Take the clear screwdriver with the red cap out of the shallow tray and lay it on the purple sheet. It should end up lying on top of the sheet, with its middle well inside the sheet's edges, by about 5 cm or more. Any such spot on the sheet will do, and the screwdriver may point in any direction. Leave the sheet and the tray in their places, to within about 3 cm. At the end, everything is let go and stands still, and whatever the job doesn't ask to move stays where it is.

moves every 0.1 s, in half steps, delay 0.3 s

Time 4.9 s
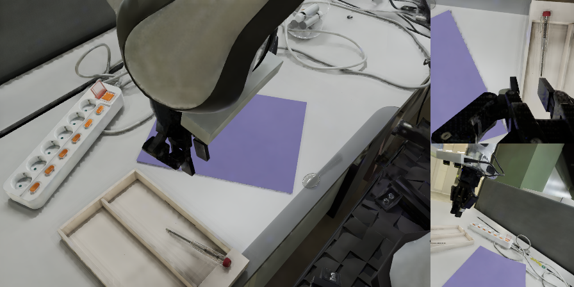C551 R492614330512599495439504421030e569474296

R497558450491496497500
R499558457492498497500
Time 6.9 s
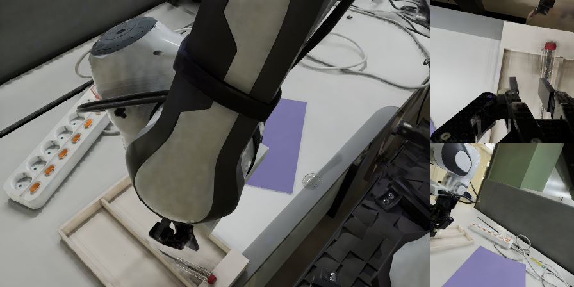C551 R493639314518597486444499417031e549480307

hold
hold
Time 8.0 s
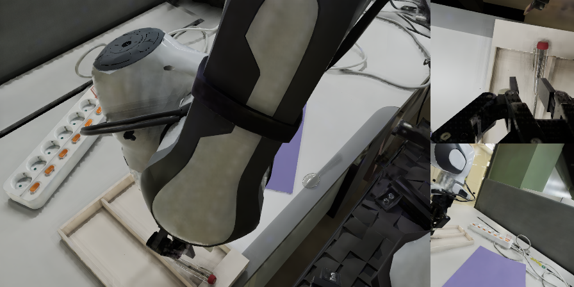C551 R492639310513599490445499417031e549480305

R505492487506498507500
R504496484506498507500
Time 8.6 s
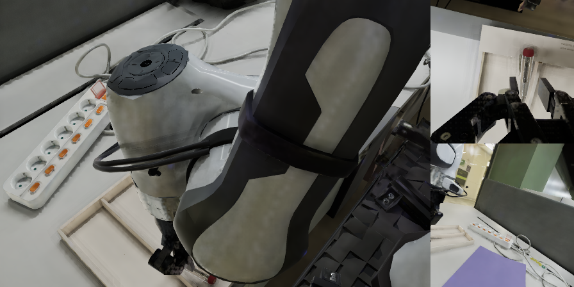C551 R492638305507600495447499415031e551478302

R503492503
R502490505
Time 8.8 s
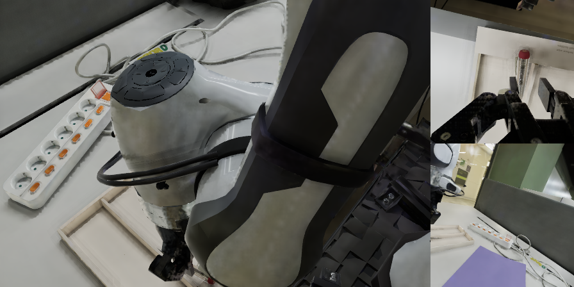C551 R492638304505600496447499415031e551478301

R502490505
R503492503
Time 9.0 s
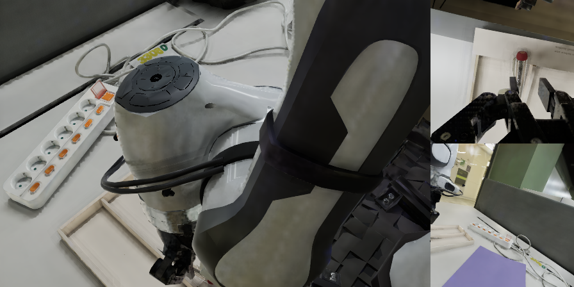C551 R492639303505600496447499415031e551478301

R503494503
R504496501
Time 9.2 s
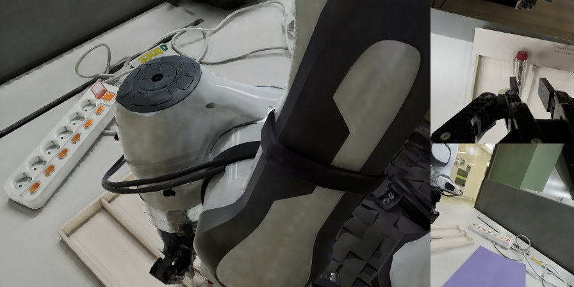C551 R492638304504600496447499415031e552478301

hold
hold
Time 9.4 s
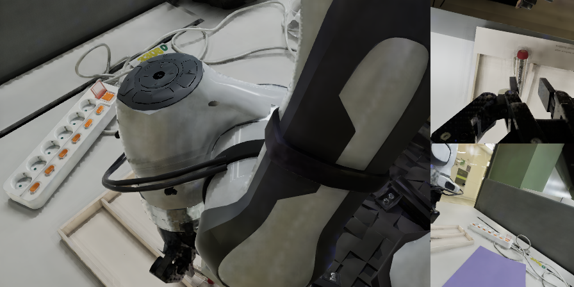C551 R492638304504600497447499415031e553478300

hold
hold
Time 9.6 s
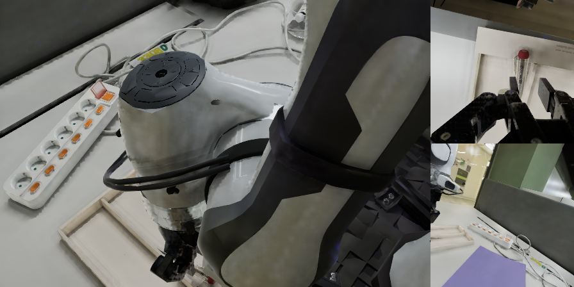C551 R492637304503600497447500415031e553478300

hold
R511510493
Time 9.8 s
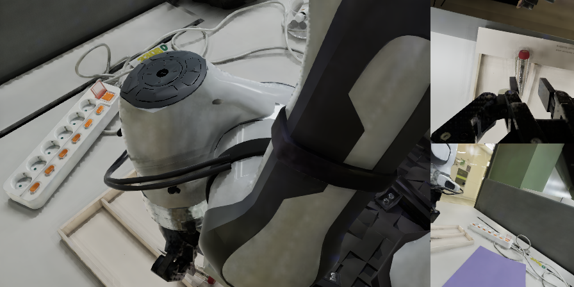C551 R492637304503600497447500415031e553478300

R522518487
R527534484
R523546483
R514554484
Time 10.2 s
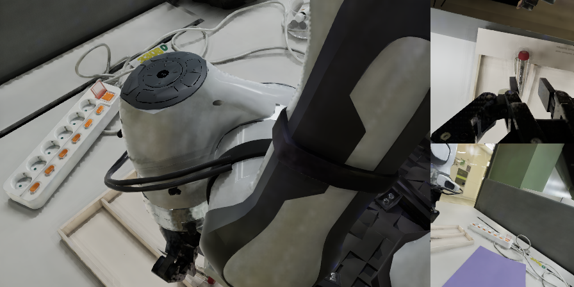C551 R493637304504600497447500415031e553478300

R506558489
R500552494
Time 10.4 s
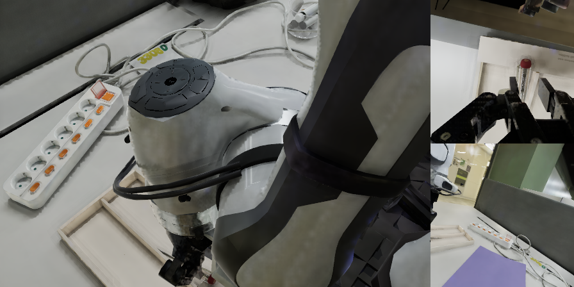C551 R495639303505600498447501415031e553478300

R495544496
R492532499
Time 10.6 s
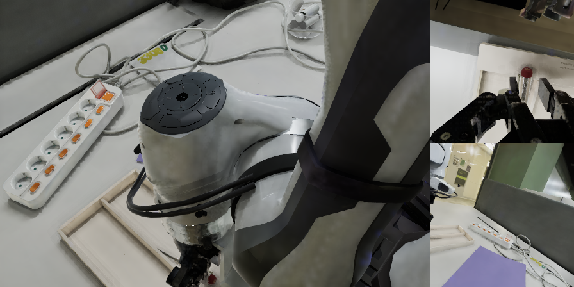C551 R497642302504600498447501415031e550479301

R487522500
R485516501
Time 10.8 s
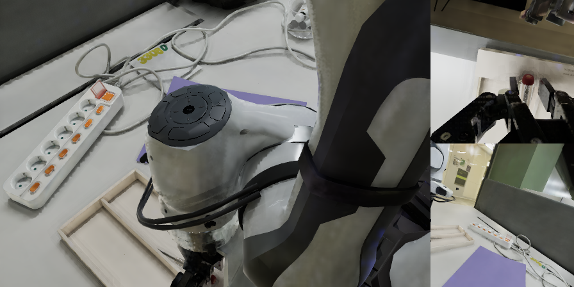C551 R498644301504600498447500415031e547480302

R484514503
R486512503
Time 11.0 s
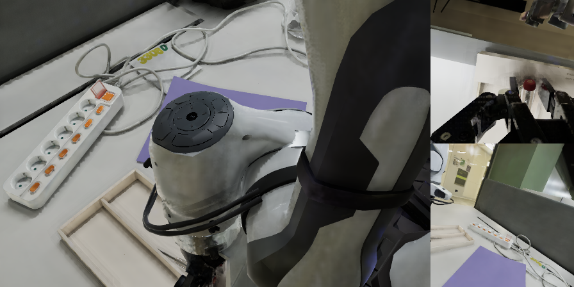C551 R499646301505600497447500415031e545481303

R489512502
R494510500
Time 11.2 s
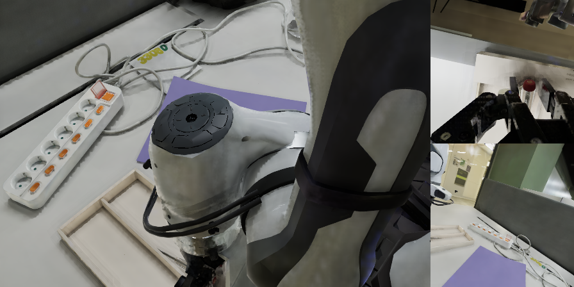C551 R498646301505600497447500415031e545481303

R496506499
R498502499498500499469
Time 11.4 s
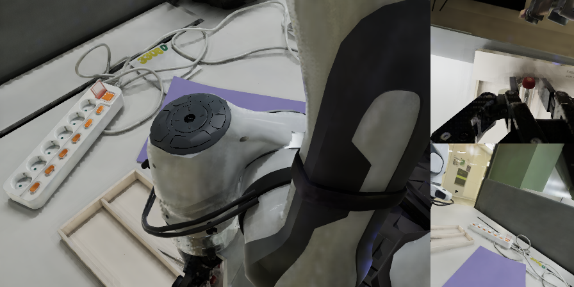C551 R497647301504600497447500415031e544482303

R500500500500500500469
R502498501501500498471
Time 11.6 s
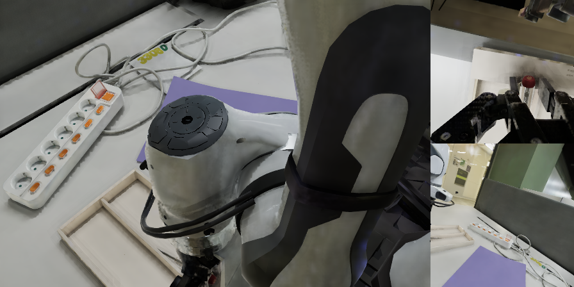C551 R497648301504600497447500415031e543483304

R506500500501500498480
R506500500501500498481
